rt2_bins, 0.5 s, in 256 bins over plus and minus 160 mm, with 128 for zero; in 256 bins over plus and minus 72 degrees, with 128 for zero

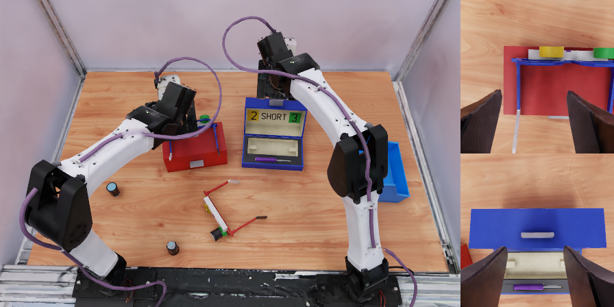R 490 -110 176, 64 -4 -77, -6 -100 0, 62. L 380 171 157, 70 14 -70, 19 -98 -1, 69. Camera -184 -10 942, 53 3 -85, 3 -100 -2

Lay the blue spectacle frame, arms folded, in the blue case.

0 128 128 128 128 128 128 80 143 122 123 123 126 126 65
